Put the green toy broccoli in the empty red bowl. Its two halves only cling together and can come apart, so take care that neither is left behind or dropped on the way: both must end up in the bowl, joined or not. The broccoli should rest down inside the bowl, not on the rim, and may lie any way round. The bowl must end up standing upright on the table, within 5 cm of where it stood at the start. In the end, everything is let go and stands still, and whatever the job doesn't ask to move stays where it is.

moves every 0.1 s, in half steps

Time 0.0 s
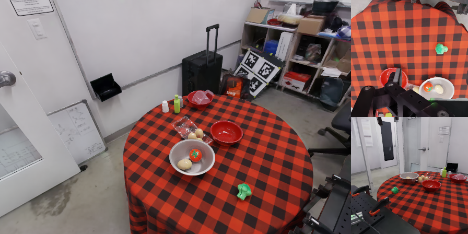C539 R602565348492599510442503418087e680496246

R484524500500488498500
R469546498500476498500
R441590498499460496500
R419624499499448494500
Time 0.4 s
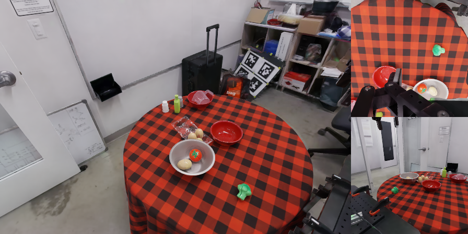C539 R597572348492599509452504412087e679494250

R407650501497438492500
R403664501497432490500
R406668505497428490500
R408670509496424488500
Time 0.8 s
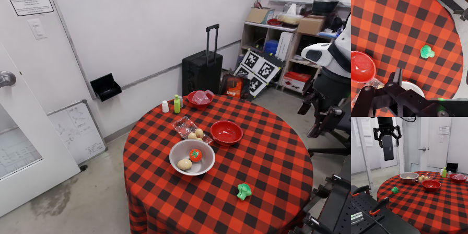C539 R583595345491599506483504401087e669483267

R411672512496422488500
R413676514498422488500
R416680518498422488500
R416682520498424488500
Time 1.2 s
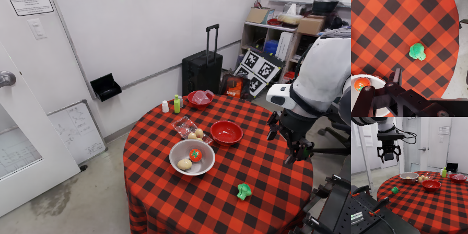C539 R573616344493600503518504402087e648477286

R422686523498428488500
R429690526500432488500
R443678528501438490500
R453664523501444492500
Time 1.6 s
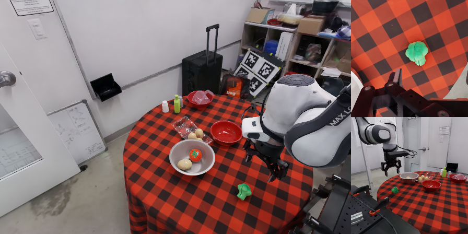C539 R563644344499600500554501416087e613485302

R465630521499460494500
R474596520500472498500
R478556519500486502500
R482526517501492504500
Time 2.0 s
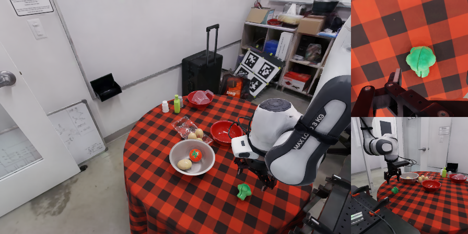C539 R561659344502600499565498424087e599495311

R484506514
R486496512
R487494510
R489496510
